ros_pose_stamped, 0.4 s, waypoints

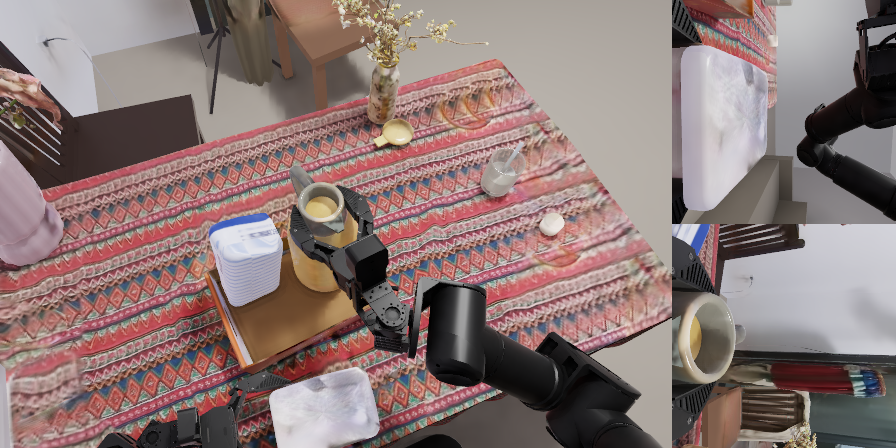R 578 -75 262, 98 11 -18, 12 -99 0, 75. L 285 62 77, -17 -98 -10, -99 17 1, 108. Camera 222 31 925, 41 -16 -90, -37 -93 0
right_pose: {position: {x: 0.5784, y: -0.0749, z: 0.2616}, orientation: {x: -0.767, y: -0.046, z: -0.638, w: 0.036}}
right_gripper: {position: 0.0753}
left_pose: {position: {x: 0.2849, y: 0.0622, z: 0.0771}, orientation: {x: 0.480, y: -0.566, z: 0.430, w: 0.513}}
left_gripper: {position: 0.1078}

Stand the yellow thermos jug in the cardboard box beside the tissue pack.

right_pose: {position: {x: 0.5807, y: -0.0766, z: 0.2573}, orientation: {x: -0.765, y: -0.045, z: -0.641, w: 0.035}}
right_gripper: {position: 0.0400}
left_pose: {position: {x: 0.2833, y: 0.0488, z: 0.0791}, orientation: {x: 0.468, y: -0.550, z: 0.444, w: 0.531}}
